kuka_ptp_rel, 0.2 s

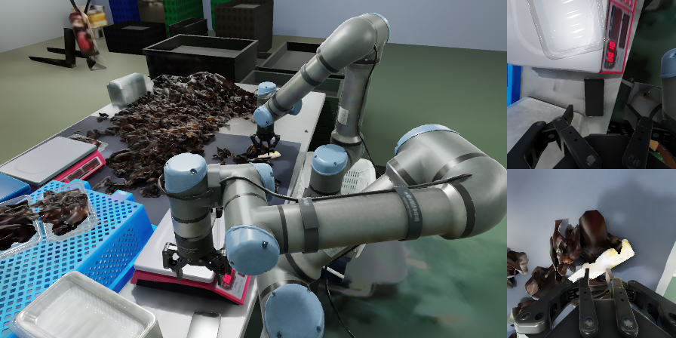R joints -110 -90 -138 -41 90 58, 302 -551 38, 1 0 -100, -98 -20 -1, 32. L joints -65 -44 -139 -87 90 102, 225 264 179, 0 0 -100, -98 -21 0, 87. Camera -27 661 800, 25 -79 -56, -95 -30 0

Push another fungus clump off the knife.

R: PTP_REL {A1 -1.68, A2 -2.30, A3 0.95, A4 1.31, A5 0.01, A6 -1.67}
R: GRIP(31.7)
L: GRIP(87.6)
